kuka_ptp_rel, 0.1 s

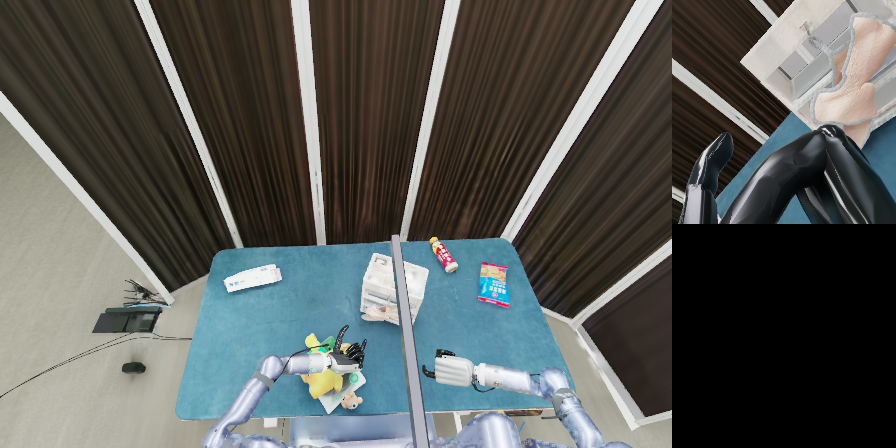R joints -8 -79 68 -88 -32 -65 -171, 266 -247 168, 34 2 -94, -6 100 0, 89, tips -21 77 132, -28 150 138, -33 83 83, -47 78 71, -63 78 62. L joints -15 -114 -73 -92 -95 55 21, 364 13 184, 94 -33 -7, -28 -65 -70, 82, tips 18 77 131, 28 145 138, 35 82 82, 45 77 65, 61 80 55. Camera -57 69 1289, 63 -1 -78, -4 -100 -3

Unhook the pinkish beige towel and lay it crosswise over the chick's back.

R: PTP_REL {A1 0.29, A2 0.24, A3 0.62, A4 2.67, A5 0.86, A6 -2.27, A7 -0.39}
R: GRIP(95.1)
L: PTP_REL {A1 -1.58, A2 -1.11, A3 0.82, A4 1.23, A5 1.06, A6 -1.91, A7 -1.23}
L: GRIP(80.8)
